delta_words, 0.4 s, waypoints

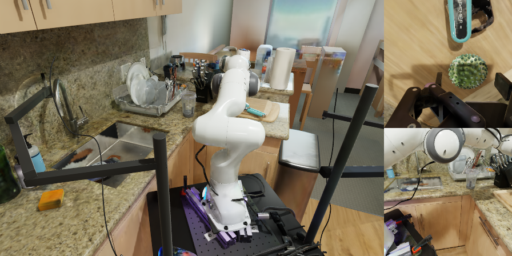R 303 609 1531, -6 99 16, -92 1 -40, 79. Camera 845, 0 49 87, 100 -1 0

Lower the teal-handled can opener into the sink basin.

R right 63 up 63 near 89 tipnear 6 ccw 16 tipright 4 open 1
